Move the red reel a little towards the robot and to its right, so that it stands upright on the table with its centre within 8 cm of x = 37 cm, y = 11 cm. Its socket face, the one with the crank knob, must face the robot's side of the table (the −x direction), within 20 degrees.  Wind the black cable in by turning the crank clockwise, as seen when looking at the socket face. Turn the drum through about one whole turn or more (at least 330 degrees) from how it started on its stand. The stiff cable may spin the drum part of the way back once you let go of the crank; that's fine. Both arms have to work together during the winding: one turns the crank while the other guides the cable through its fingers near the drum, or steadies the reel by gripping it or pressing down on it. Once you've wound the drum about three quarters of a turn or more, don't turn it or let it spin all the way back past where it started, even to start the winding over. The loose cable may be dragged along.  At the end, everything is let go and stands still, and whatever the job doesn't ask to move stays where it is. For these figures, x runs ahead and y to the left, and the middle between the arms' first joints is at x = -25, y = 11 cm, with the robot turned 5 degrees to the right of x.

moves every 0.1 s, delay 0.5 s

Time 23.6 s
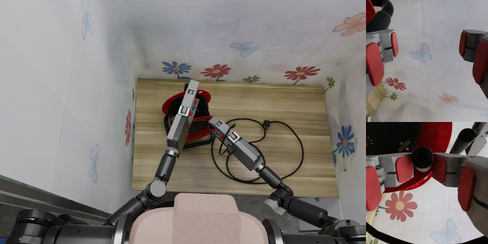C570 R530821367433512574492401508021e622766255 L510784384531515594500401516102e435764246

hold
hold
hold
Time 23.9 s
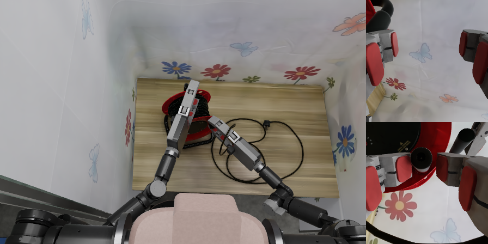C570 R530821367433511574492401508035e622766255 L510784384531515594500401516102e435764246

hold
hold
